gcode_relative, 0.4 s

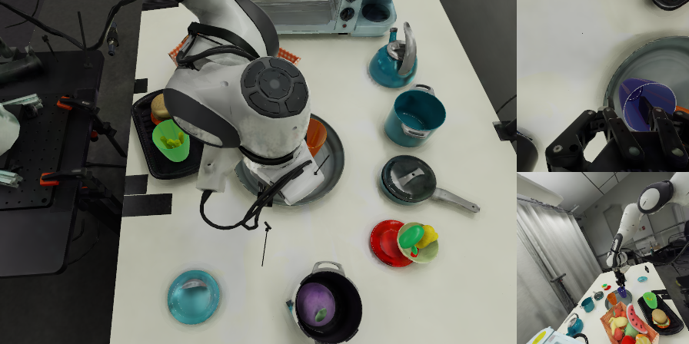R 602 -183 87, 2 15 -99, 23 96 15, 40. Camera 559 -465 692, 4 45 -89, 100 -9 0

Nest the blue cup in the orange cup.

G91 G1 X-0.1 Y-0.2 Z-0.9 A0.1 B-0.2 C0.2 S0.5
